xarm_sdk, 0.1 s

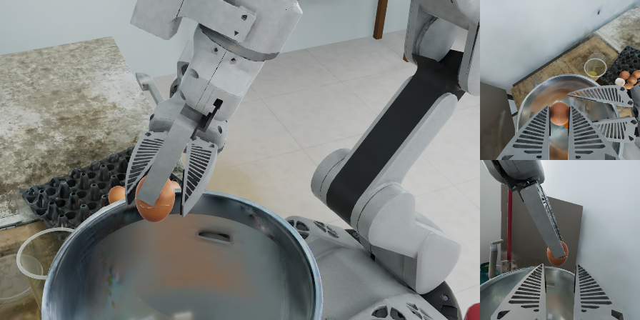R 683 279 363, 70 71 -7, 71 -70 9, 56. L 694 303 407, 46 -15 -88, -66 -72 -21, 34. Base. Camera 887 755 805, -44 -66 -61, -83 55 0
right.set_servo_cartesian([683.1, 279.1, 362.9, 126.6, -83.5, 98.9])
right.set_gripper_position(393)
left.set_servo_cartesian([693.7, 303.1, 406.9, -166.2, -25.5, -48.2])
left.set_gripper_position(244)
base.move(0.0, 0.0, 0.0)

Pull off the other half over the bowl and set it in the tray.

right.set_servo_cartesian([695.5, 295.1, 365.0, 124.1, -83.9, 101.6])
right.set_gripper_position(398)
left.set_servo_cartesian([693.9, 302.9, 407.1, -166.2, -25.5, -48.3])
left.set_gripper_position(225)
